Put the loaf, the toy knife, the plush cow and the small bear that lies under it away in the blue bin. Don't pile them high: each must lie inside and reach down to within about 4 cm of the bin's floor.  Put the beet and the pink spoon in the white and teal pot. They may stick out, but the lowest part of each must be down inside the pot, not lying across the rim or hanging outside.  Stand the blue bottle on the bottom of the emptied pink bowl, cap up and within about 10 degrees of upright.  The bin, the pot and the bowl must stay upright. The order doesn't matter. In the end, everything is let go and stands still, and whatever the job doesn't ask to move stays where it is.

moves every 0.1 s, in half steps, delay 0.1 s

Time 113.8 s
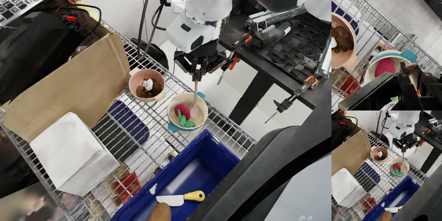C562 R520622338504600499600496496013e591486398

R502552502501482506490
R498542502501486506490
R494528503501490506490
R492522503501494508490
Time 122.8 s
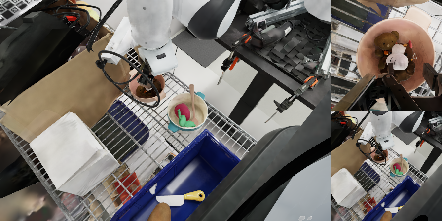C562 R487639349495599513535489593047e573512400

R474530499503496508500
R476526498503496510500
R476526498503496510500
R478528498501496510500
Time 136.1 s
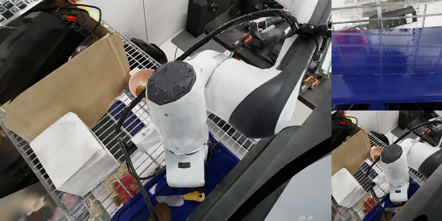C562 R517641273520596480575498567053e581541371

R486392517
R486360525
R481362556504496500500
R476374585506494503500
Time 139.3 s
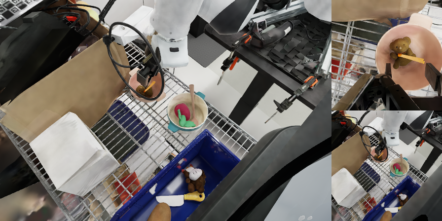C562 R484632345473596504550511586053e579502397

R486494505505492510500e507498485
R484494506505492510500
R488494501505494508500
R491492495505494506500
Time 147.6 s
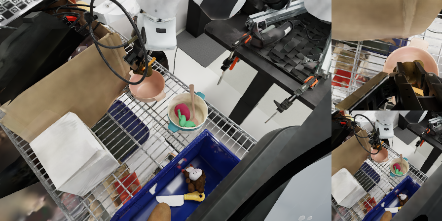C562 R476621348470595505551512585021e580499399

R498502498
R498502498
R498502498
R498502498
R498502498
R498502498
R507490473496500496490
R519478448491502493490
R517476448491502495490
R518470438491504493490
R520468432489506491490
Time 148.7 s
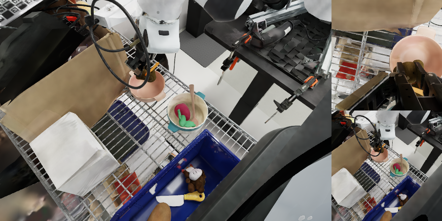C562 R479620341472596501552514584021e581499398

R523468421487508489490
R516474438491506491490
R514478436491506491490
R515482430489508489490
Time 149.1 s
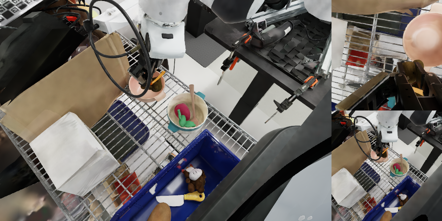C562 R484616331477597495555517582021e581498397

R518484418487508489490
R509490431489508491490
R509494425489508491490
R510498419489510489490
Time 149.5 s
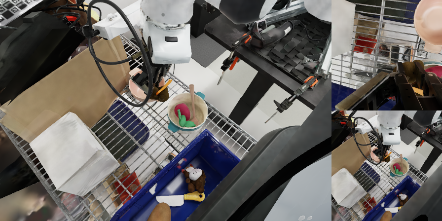C562 R489612319483598489558519580021e582499395

R513498406487512487490
R507502423489512491490
R508502419489512491490
R510504415489512489490
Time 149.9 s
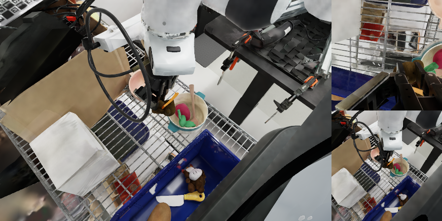C562 R492611308488598483561521577021e581502393

R513502404487514487490
R506504421489512489490
R506506419487512487490
R508508415485514485490
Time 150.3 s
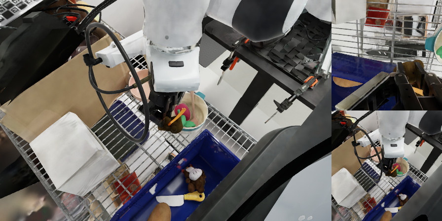C562 R496610298493597477564522573021e580505390

R511508405482516484490
R506510421487514487490
R508514417485512487490
R510518413485514487490
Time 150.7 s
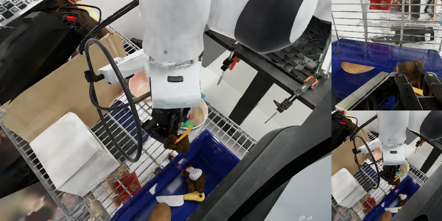C562 R500610287499595469569523569021e579510388

R513520402483514486490
R506518421487512487490
R504534421487512489490
R505550423487512487490
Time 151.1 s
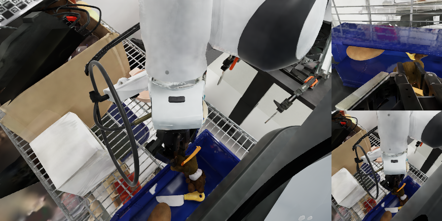C562 R503611275504592461573524564021e578516384

R508562419485514487490
R502554434489512489490
R497568444491512493490
R492574455492510497490
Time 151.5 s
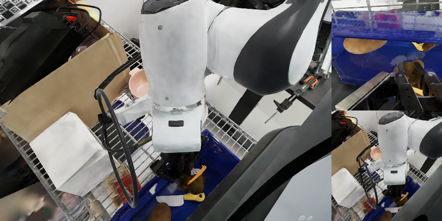C562 R507619266509589455577522560020e577526380

R490578459494510497490
R491570465494508499490
R489562467494508501490
R489552471496506502490
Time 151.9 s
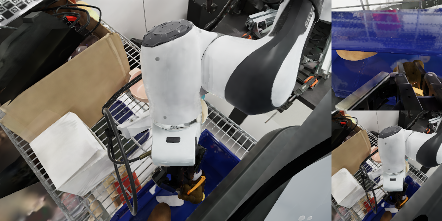C562 R508627263511588453579521558020e577533378

R489544473496504502490
R490536477496504504490
R490534479
R490532483
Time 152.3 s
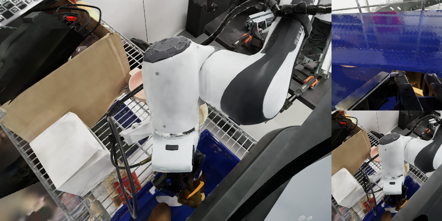C562 R508633261511587452580521556020e577539376

R490530483
R492530483
R492532483
R492528485
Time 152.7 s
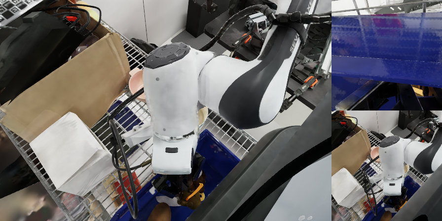C562 R508635261511587452580521556020e578541375

R493522487
R491516487
R491512487
R491512487
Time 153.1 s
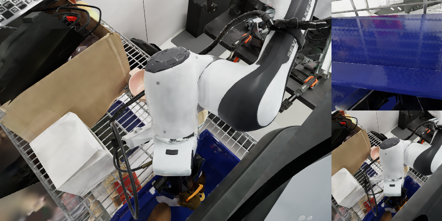C562 R508637261511587451580521556020e578543375

R493512489
R495512490
R495512494
R494508499
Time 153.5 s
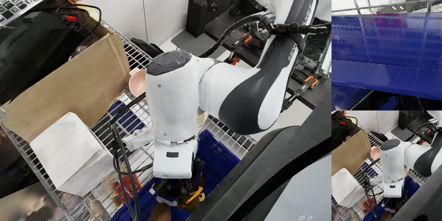C562 R508638259510586451580523555020e579545374

R494502503
R494500505
R496498504
R500498504
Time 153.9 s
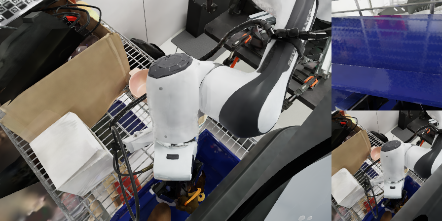C562 R507639259508587451580524555020e579546373

hold
R504500502
R504500502
R504500502
R502500502
R502500504
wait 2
R502500504502500498522
R502500504502500498522
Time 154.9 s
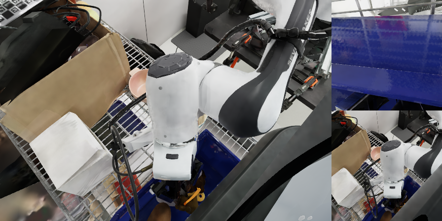C562 R506638259508587451580524555020e579546373

R502500504502500498522
R502500502502500498513
hold
hold
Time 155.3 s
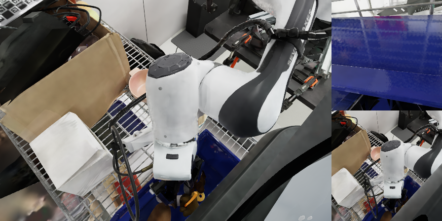C562 R507639259509587451580523555042e579546373

hold
R498496500
R498496500
R498496500
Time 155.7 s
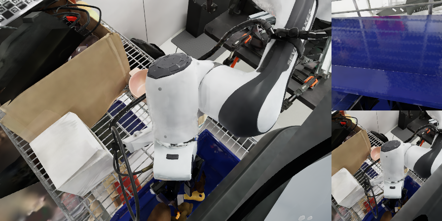C562 R507639259509587451580523556042e579546373

hold
hold
R507470509500502498500
R514440517500504496500
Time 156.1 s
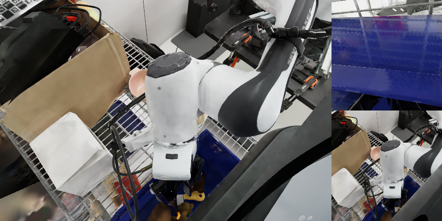C562 R507638259509587451580523555042e579545373

R538406537499508492500
R561382552499510488500
R585394564497510486500
R599416573498512484500
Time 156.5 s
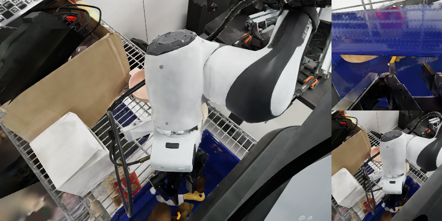C562 R508626261509586450583521552042e577533378

R610440576498512484500
R594466563499510488500
R596476561499510490500
R598480559497512490500
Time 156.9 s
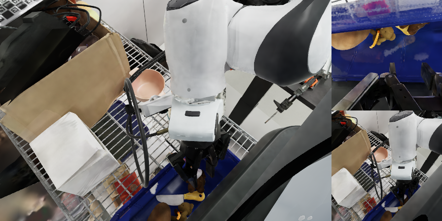C562 R519616269513586450587515547042e577514388

R604478558495516488500
R587478550495512490500
R588482554497512492500
R590484556495514492500
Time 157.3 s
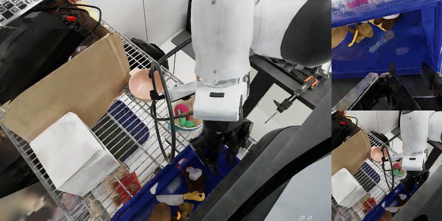C562 R529615274515584448590511542042e578506394

R598488559495514492500
R581490550495512494500
R583492552497512494500
R583494552497512494500
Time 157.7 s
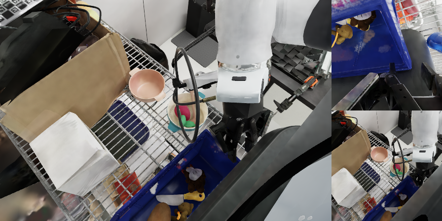C562 R541615280516583446592507538042e580500400

R590494554495512494500
R575494547496510496500
R568494544496510498500
R558494539498510498500
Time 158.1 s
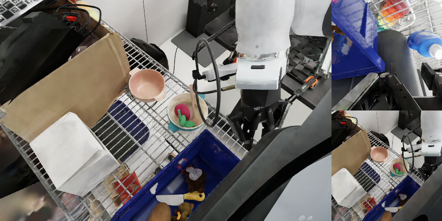C562 R552616287517581444594503533042e581496405

R552492535498508500500
R545492530498508500500
R537490527498508502500
R530490521498508502500
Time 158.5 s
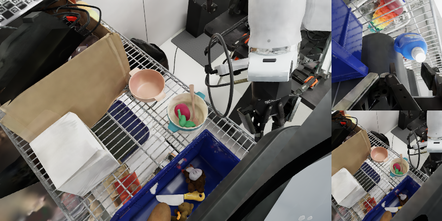C562 R558617290518581444595501531042e581494408

R526488520498506502500
R524488518498506502500
R522488516496506502500
R522488516496506502500
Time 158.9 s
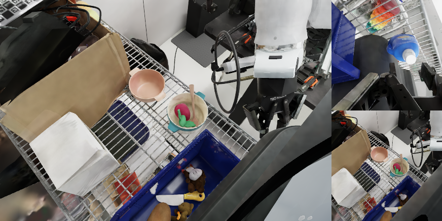C562 R562618292517581443596500529042e581494409

R517488514498506502500
R511486511
R507486507
R504484504
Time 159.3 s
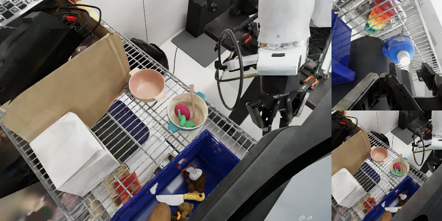C562 R564618293518580443596499528042e581493410

R504484504
R502484504
R503488506
R503492506
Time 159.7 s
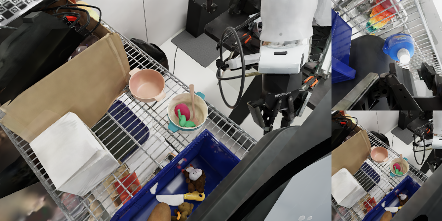C562 R564617293516580442596500527042e582493411

R501496506
hold
hold
hold
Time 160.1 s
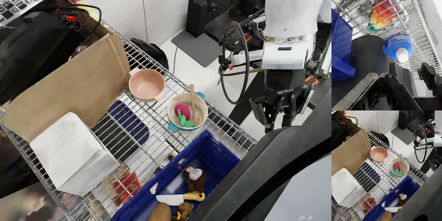C562 R564616294515581443597501526042e583491411

R500502496
R500502496
R500502496
R500502496
R500502496
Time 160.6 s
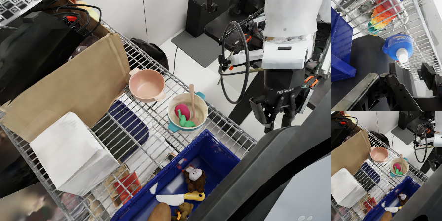C562 R564616294515581443596501527042e583491411

R500502496
R506520481498504500500
R509534469498506500500
R513540467500506500500
R511546465
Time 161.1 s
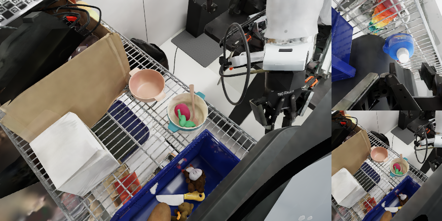C562 R565617293514580442597502525042e582492410

R503542464
R495538466
R493532469
R491528473
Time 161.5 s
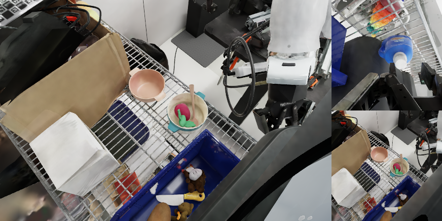C562 R567623289514580442597502525042e581496405

R492526475
R494526476
R494526476
R494526476
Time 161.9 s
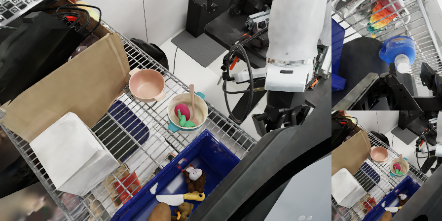C562 R567625288514580442597502525042e580498403

R494522478
R492518483
R492514485
R493512489
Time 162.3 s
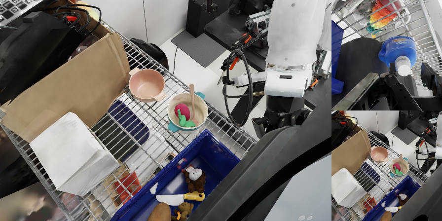C562 R568626286514580442597502525042e579500401

R493510489
R495510490
R497506492
R498504496
